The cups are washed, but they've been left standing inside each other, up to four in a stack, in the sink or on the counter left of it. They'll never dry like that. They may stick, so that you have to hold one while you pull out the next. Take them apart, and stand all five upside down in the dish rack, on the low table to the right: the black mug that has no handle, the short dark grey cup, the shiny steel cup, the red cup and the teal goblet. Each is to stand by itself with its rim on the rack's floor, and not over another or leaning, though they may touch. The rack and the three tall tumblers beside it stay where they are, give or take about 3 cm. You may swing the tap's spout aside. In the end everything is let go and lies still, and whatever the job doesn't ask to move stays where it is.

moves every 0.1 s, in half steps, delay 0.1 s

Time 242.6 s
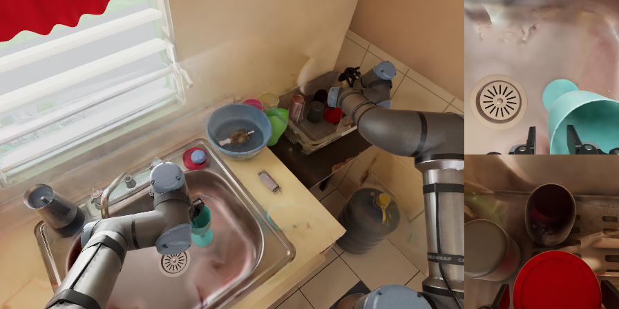C555 R621755498476591534581500558088 L466727339503600503576496565034

hold
hold
L500498500500500500466
L500498500500500500466
L500498500500500500466
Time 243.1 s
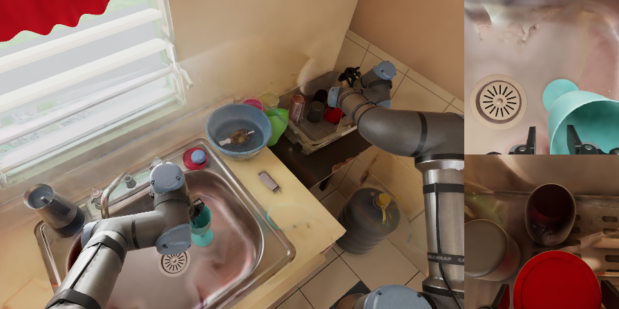C555 R621754498476591534581500558088 L466728339503600503576496565034

hold
R500500500 L500498500500500500475
L500498500500500500489
R500478500 L500484500500500500494
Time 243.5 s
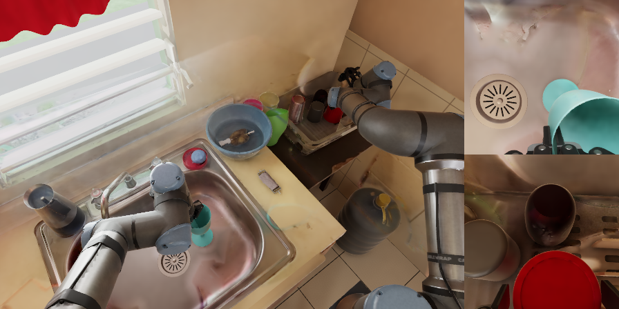C555 R621754498476591534581500558088 L466728339503600503576496565007

R502454499 L501472502500500500494
R500408494 L501446502500500500494
R501368492497502500500 L501426502
R487336469487506497500 L511400504508498494494
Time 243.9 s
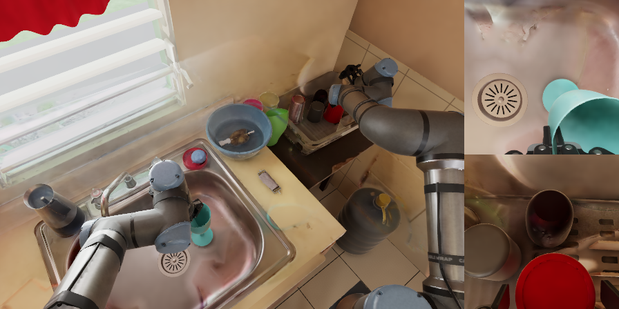C555 R621749498476591534581500558088 L466724339503600503576496565007

R472314448477510498500 L519380507514496488494
R444318414461518497500 L539372512529490478494
R422328385446522495500 L553368516540486469494
R403342362434528493500 L564380517549484465494
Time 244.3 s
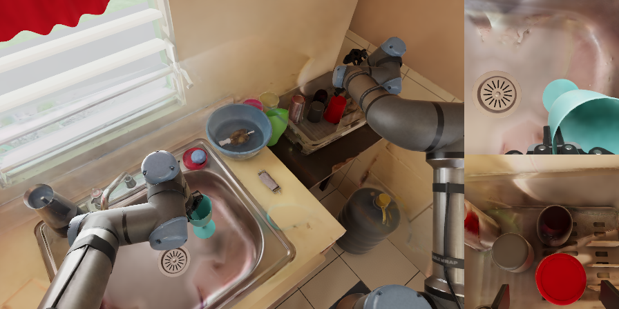C555 R618729493478594527584504555088 L469711340508599508575489565006

R393352347427530494500 L574390519555482459494
R386358340423532492500 L576402519556482458494
R381360336420534492500 L579408520558482457494
R377364334420534492500 L579412520559482456494
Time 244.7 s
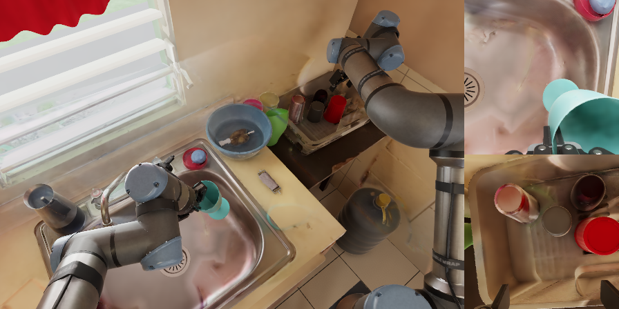C555 R604709473482598497591518539088 L478696342523591534565460565006

R371366334419534490500 L579414520559482456494
R367370335419534490500 L578416518558482454494
R362374336419534490500 L579416517558482454494
R358380337419534490500 L579416517558482454494
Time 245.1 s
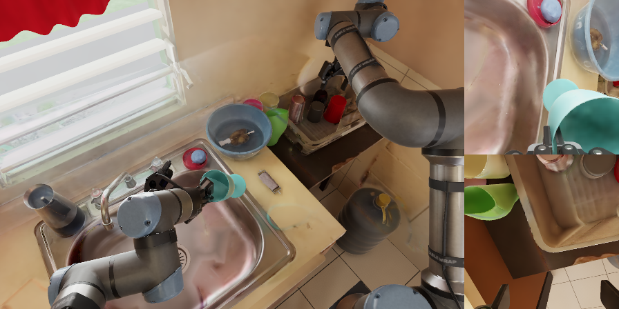C555 R588693454483593467595524518088 L488686345535574557550434556006

R355388337417534491500 L578416515559482456494
R349392339417534491500 L580418514559482456494
R348394340417534491500 L580420514559482456494
R344396341417534491500 L577422511555484457494
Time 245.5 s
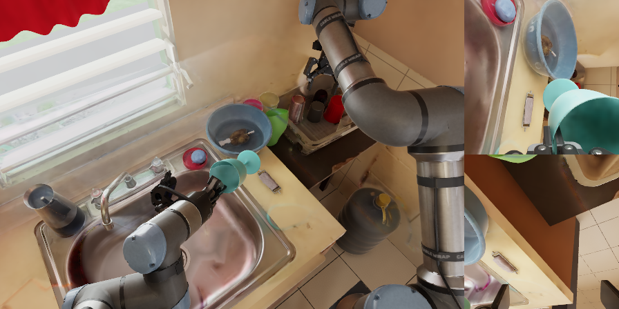C555 R571680434479577440597523496088 L497676348541550576531414540006

R340400344417534491500 L574428511553484458494
R337402347417534491500 L562438508546488464494
R336404348419534490500 L552450506538488471494
R348412359424532491500 L541460505530490477494
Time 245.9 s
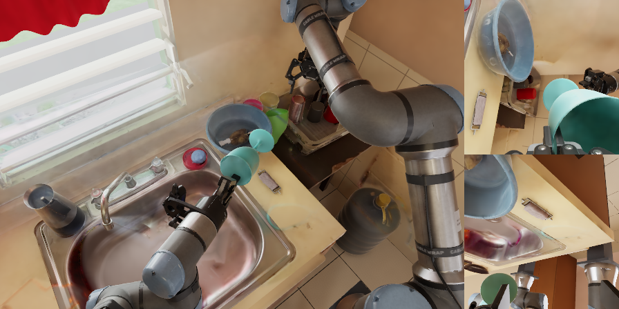C555 R551668415471553421596515475088 L505667350542526587514404522006

R358418371431530493500 L534466506525492479494
R387434396445524494500 L522478505517494486494
R412450420456520495500 L514486504511498491494
R442466447472512498500 L507494502506498495494
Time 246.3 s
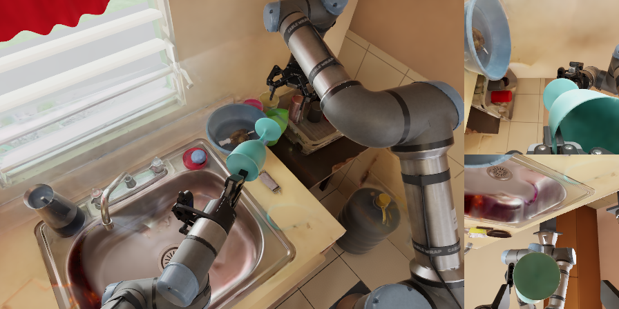C555 R535659400463532413592504462088 L509663350541515590506401513006

R466480469483508499500
R482488484492504499500
R491494492
R495496497
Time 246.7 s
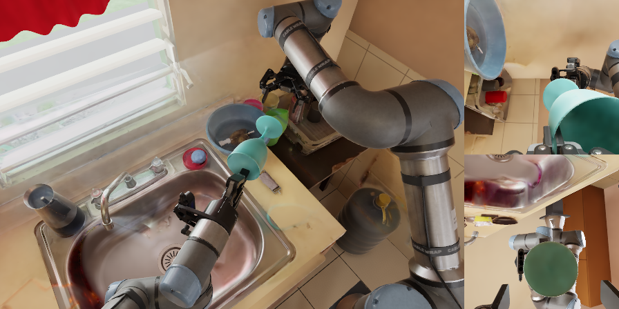C555 R531657397460526412591500459088 L510663350541513590505401512006

R497498497
hold
hold
hold
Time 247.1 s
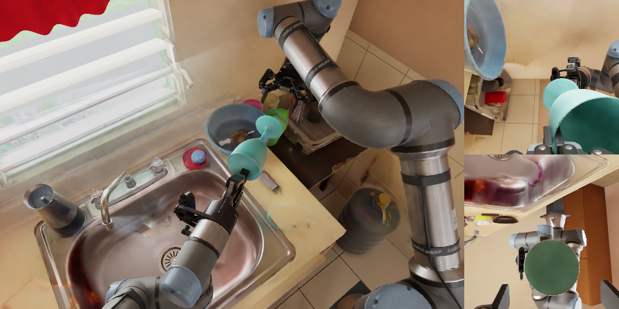C555 R531656396460526412591500458088 L510663350541513590505401512006

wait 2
R494504487
R488510473
R476518447
R467524426
R463526416
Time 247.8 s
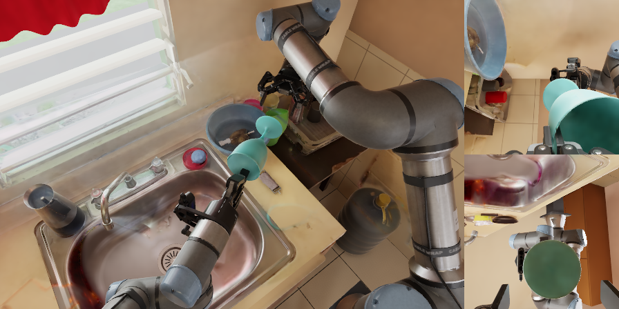C555 R529658392460526412591500458088 L510663350541513590505401512006

R462526414
R467522426
R473518439
R481512459
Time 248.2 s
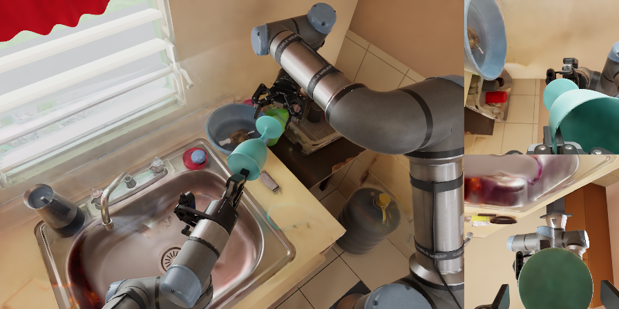C555 R525660383460526412591500458088 L510663350541513590505401512006

R489508475
R494504487
R498502494
hold
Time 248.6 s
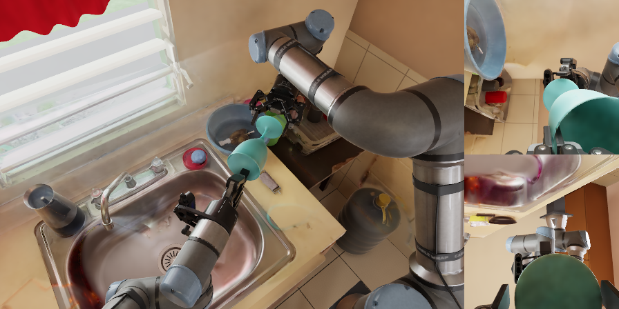C555 R523661379460526412591500458088 L510663350541513590505401512006

hold
hold
R501500502499500498460
R501500502499500498460
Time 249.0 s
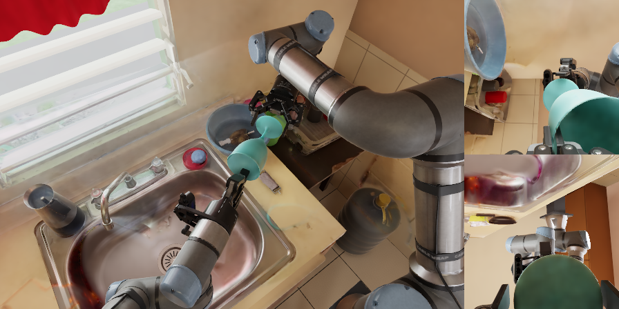C555 R523661379460526412591500458088 L510663350541513590505401512006

R501500502499500498460
hold
R500502500498500501460
R500502500500500500460
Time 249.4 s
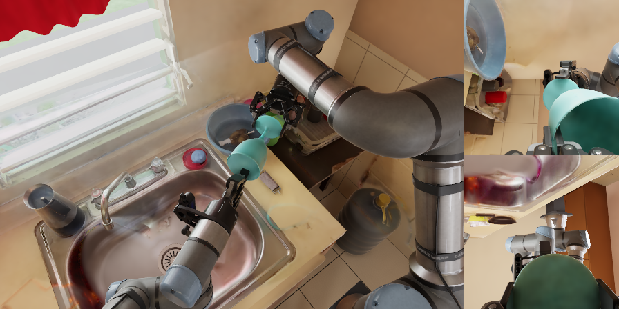C555 R523661379460525412591499458078 L510663350541513590505401512006

R500502500500500500460
R500502500501500502460
hold
L500500500500500500528
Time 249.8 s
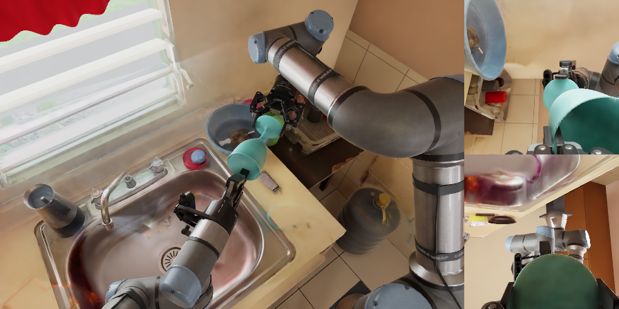C555 R523661379460525412591499458078 L510663350541513590505401512006

L500500500500500500528
L500500497500500500528
L500500497500500500528
R516502516508496501490 L494498487500500500521
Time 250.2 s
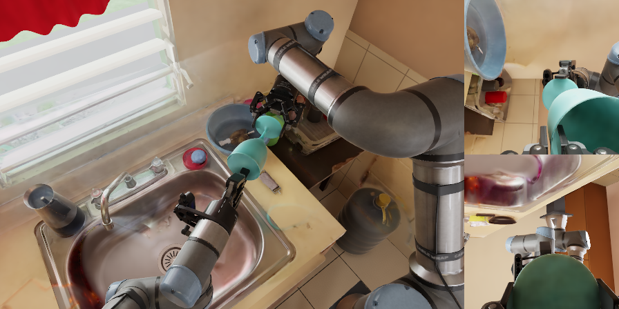C555 R523662379460526412591500459078 L510663350541513590505401512027

R531504531520492502490 L489496478500500500507
R565508565539482503490 L481494459
R591512593556476505490 L474492444
R618518623573468506490 L470490436
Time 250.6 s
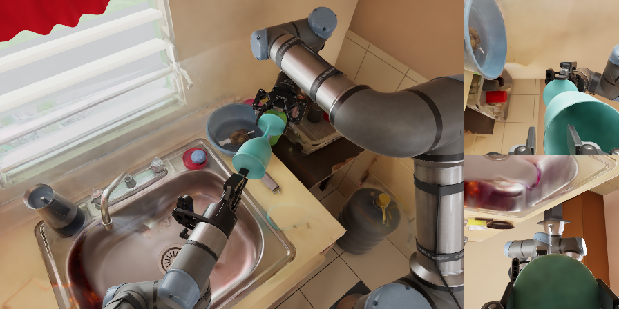C555 R528662384463534413593505463078 L508663347541513590505401512034

R636522644587464508490 L469490432
R646528662596460508490 L474490441
R651530671600458507490 L479492453
R649530678603458508490 L486494468
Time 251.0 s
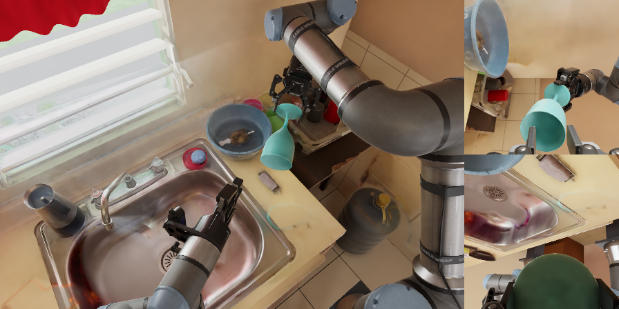C555 R545666401474562426597519482078 L504661339541513590505401512034

R647530682603458508490 L492496481
R644534684604458509490 L495498488
R641538687604458509490 L498500494
R635544689604458509490
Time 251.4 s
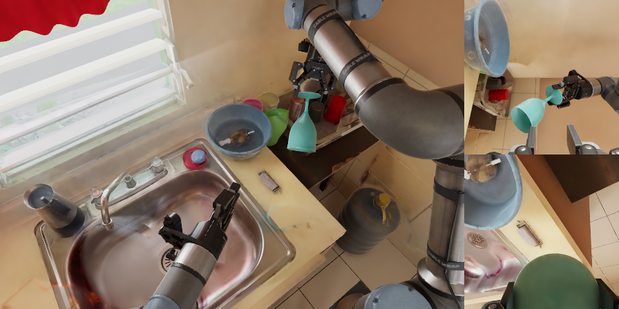C555 R562671423482588455596525509078 L503661337541513590505401512034

R631548693603458508490
R624554694603458508490
R619558695603458508490
R613578687600458507490
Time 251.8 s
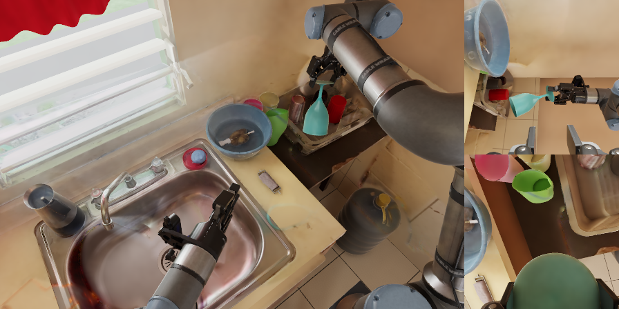C555 R576677444482598488592521533078 L503661337541513590505401512034

R606598680596460506490
R587640644578468505490
R566676609558476504490
R542704566538484502490
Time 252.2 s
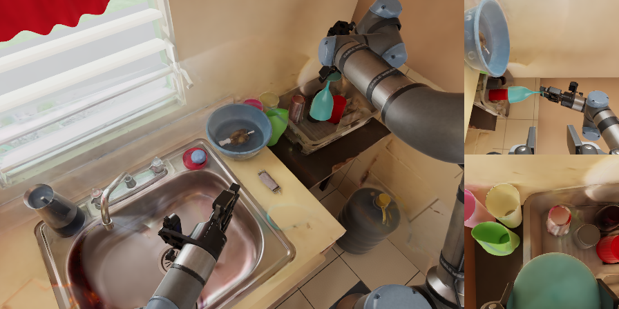C555 R589691467478594526584505554078 L503661337541513590505401512034

R525722536521492500490
R511714517511496501490
R505702506
R503662500
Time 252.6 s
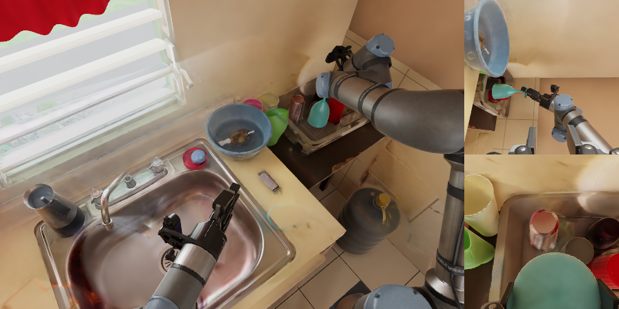C555 R592717472476591534582500557078 L503661337541513590505401512034

R502626499
R500590497
R499564498
R499542498
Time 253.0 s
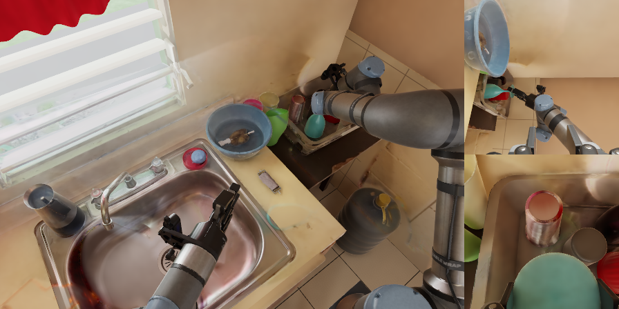C555 R592732472476591534582500557078 L503661337541513590505401512034

R499526498
R500514500
R500508500
R500504500
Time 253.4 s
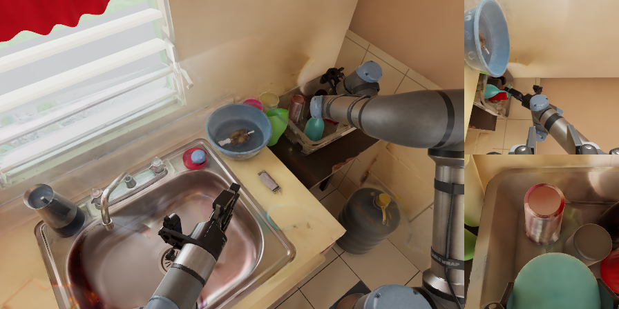C555 R592734472476591534582500557078 L503661337541513590505401512034

hold
hold
R500500500500500500514
R500498500500500500511
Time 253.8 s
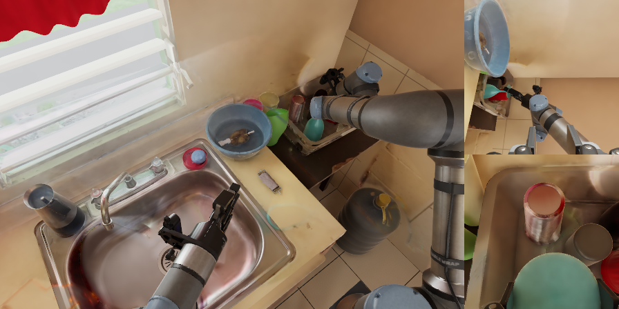C555 R592735472476591534582500557078 L503661337541513590505401512034

R500498500500500500511
R500498500500500500511
R500498500500500500511
hold
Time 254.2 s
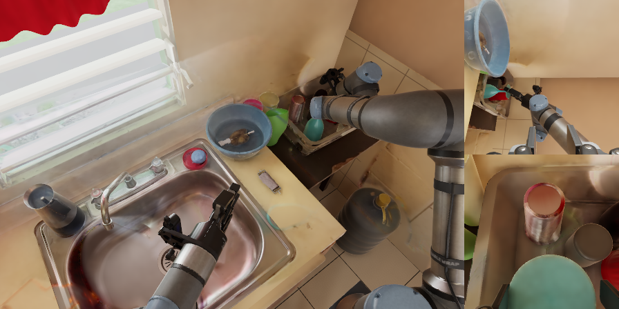C555 R592735472476591534582500557087 L503661337541513590505401512034

R500478500
R500460500
R499420498
R500386497
